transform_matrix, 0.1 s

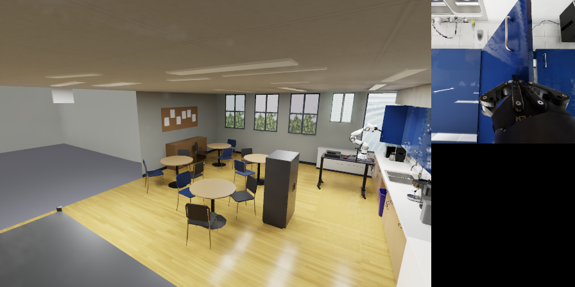R 257 -265 808, 90 -2 -43, 1 100 -3, 0. Camera -350 -6208 1535, -54 82 -21, 83 55 0
matrix: -0.433 0.007 0.901 0.257 -0.027 0.999 -0.020 -0.265 -0.901 -0.033 -0.432 0.808; gripper: 0.000

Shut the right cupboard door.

matrix: -0.424 -0.006 0.906 0.280 -0.004 1.000 0.004 -0.229 -0.906 -0.002 -0.424 0.807
